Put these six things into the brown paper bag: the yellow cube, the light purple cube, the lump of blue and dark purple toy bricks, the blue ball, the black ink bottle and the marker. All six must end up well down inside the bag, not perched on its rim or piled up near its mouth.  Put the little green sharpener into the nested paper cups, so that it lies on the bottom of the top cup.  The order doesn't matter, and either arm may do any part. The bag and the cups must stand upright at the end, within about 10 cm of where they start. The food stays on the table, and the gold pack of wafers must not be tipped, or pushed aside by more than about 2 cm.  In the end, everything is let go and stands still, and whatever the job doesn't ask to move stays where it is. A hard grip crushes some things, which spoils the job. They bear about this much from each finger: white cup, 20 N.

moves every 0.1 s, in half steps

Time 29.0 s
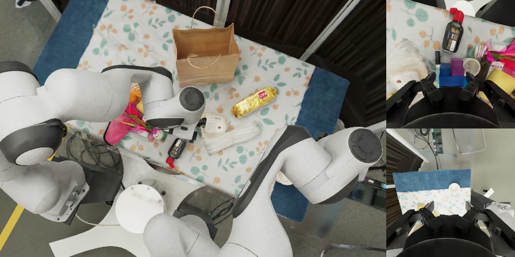C580 R583742269500600500458500409085e495649193 L493802310491600501403491523081e416659286

L500496500502500500460
L500496500500500500460
L500496500500500500460
L498498500500500500460
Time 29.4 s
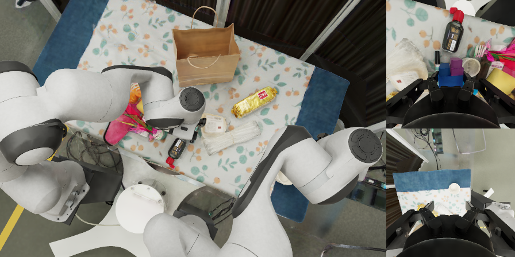C580 R583742269500600500458500409085e495649193 L493802310491600502403491523061e416659286

L498498500500500500460
L500488500500500500460
L500478500
L502448500
L504420501
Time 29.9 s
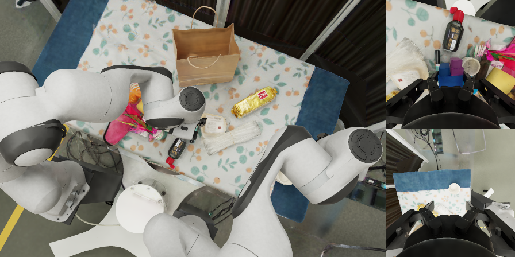C580 R583742269500600500458500409085e495649193 L493800310492600502403491522061e415658284

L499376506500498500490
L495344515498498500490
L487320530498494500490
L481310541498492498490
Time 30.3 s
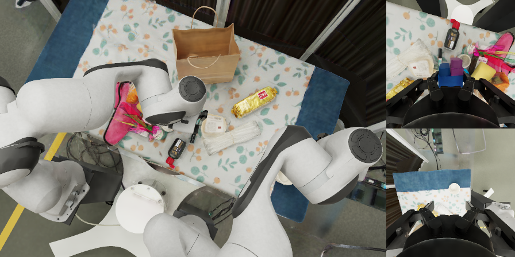C580 R583742269500600500458500409085e495649193 L494781313492600503402492519060e407653275

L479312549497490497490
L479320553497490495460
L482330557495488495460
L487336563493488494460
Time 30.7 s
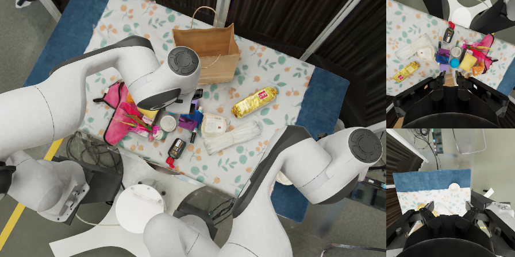C580 R583742269500600500458500409085e495649193 L491757321493600504401493512027e398649264

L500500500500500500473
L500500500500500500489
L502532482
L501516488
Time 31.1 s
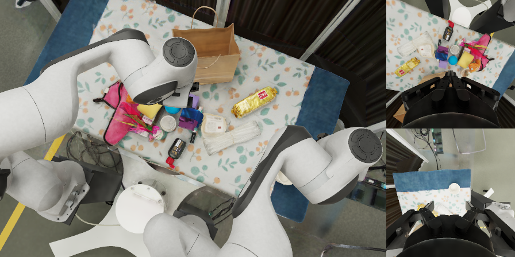C580 R583742269500600500458500409085e495649193 L489750324494600505401493509001e396648262

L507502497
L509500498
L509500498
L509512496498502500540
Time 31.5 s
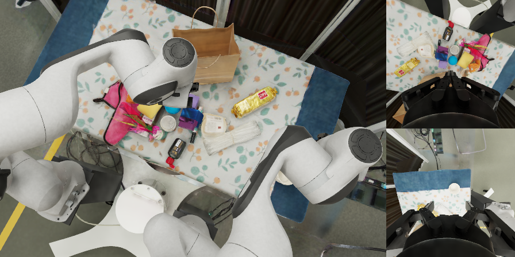C580 R583742269500600500458500409085e495649193 L489751324494600505401493510001e396648262

L510524492498502500540
L512556482496508491540
L514588474492512482540
L512622462484522468540
